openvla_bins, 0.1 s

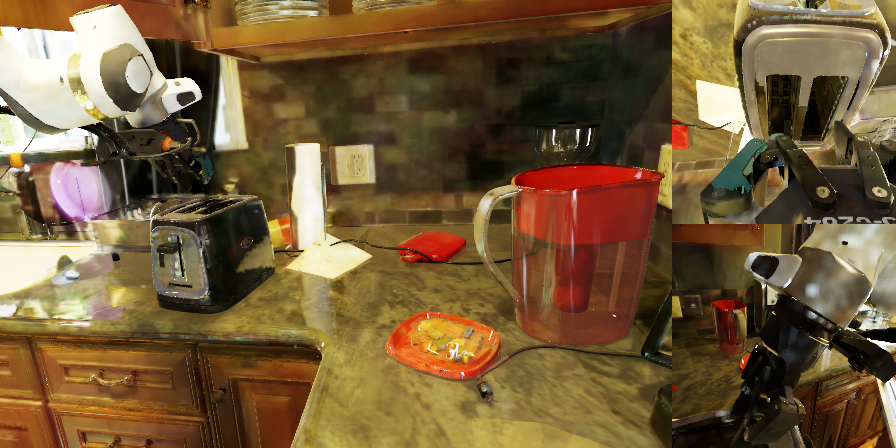R -279 -74 854, 21 70 68, -94 -5 35, 49. Camera 372, -6 -96 -27

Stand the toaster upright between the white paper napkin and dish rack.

126 122 122 128 128 128 254
